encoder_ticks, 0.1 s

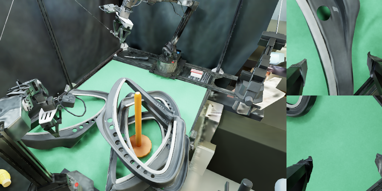R joints -40 -25 13 2 71 -1, 196 -214 303, 30 38 -87, 79 -62 0, 75. L joints 51 -3 30 -7 72 101, 200 278 96, -21 1 -98, -65 74 15, 74. Camera -335 523 723, 34 -65 -68, -89 -47 1
1592,1766,2201,2070,2860,2038,75,2627,2017,2387,1965,2868,3194,74

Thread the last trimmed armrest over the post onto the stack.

1592,1767,2198,2070,2861,2038,75,2621,2040,2417,1960,2824,3202,76
